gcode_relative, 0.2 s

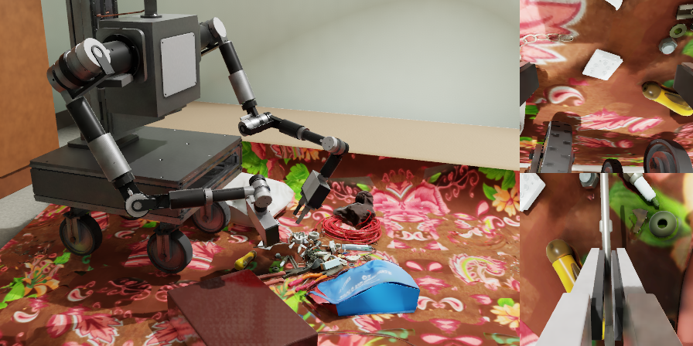R 388 -19 100, -6 42 -90, 68 -65 -35, 3. L 439 181 121, -46 -21 -86, 41 -91 0, 67. Camera 944 -1618 967, -32 88 -34, 94 34 0

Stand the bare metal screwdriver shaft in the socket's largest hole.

T1 G91 G1 X-6.2 Y8.8 Z-0.1 A1.4 B3.4 C-3.0 S0.0
T2 G91 G1 X0.0 Y0.0 Z0.0 A0.0 B0.0 C0.0 S67.1
